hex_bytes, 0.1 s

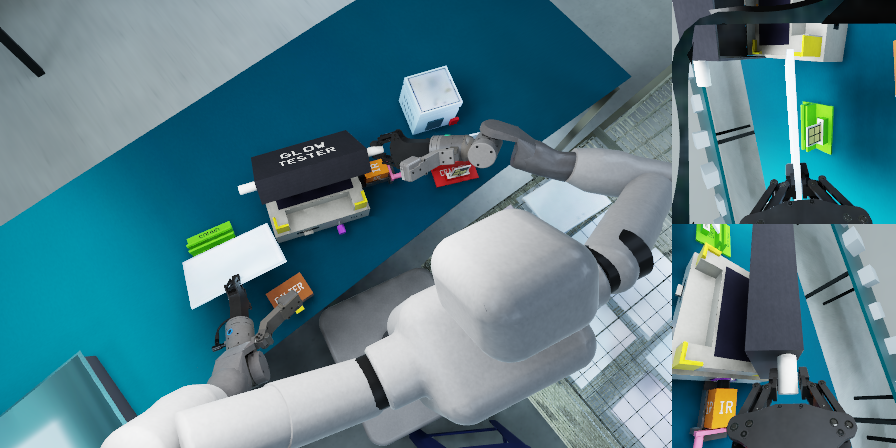R 104 996 470, -87 45 20, -21 -71 67, 23. L -217 1035 163, -21 59 78, 28 80 -53, 5. Camera 1263, 1 96 27, 100 -1 0

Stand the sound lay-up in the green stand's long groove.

800800800800800800B0B7D67D98267AA7EC7EEFFF
